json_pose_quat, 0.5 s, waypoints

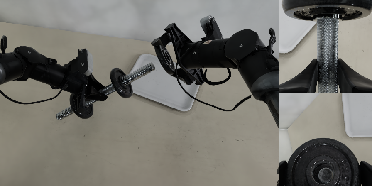R 424 -65 269, 40 64 -65, -28 -60 -75, 95. L 355 107 156, 20 -69 -70, -94 -33 6, 25. Camera 20 -66 724, 53 10 -84, 18 -98 0
{"right": {"position": [0.424, -0.065, 0.269], "rotation": [0.394, -0.883, 0.216, -0.131], "gripper": 0.095}, "left": {"position": [0.355, 0.107, 0.156], "rotation": [0.248, 0.759, -0.521, 0.300], "gripper": 0.025}}

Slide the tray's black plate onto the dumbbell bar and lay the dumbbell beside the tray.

{"right": {"position": [0.416, -0.048, 0.255], "rotation": [0.393, -0.886, 0.214, -0.124], "gripper": 0.077}, "left": {"gripper": 0.000}}
